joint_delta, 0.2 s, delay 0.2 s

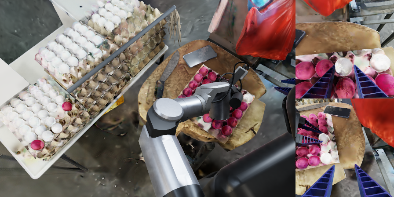R joints 90 -79 -41 -136 -35 0 -55, 228 -402 260, 68 18 -71, 26 -97 0, 46. L joints -82 9 -93 -78 32 30 36, 333 -269 173, 27 -71 -65, -93 -36 0, 44. Camera 128 256 984, 36 -18 -91, -44 -90 0

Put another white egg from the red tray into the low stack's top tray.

R500500500500500500500499 L513492495519490490501494
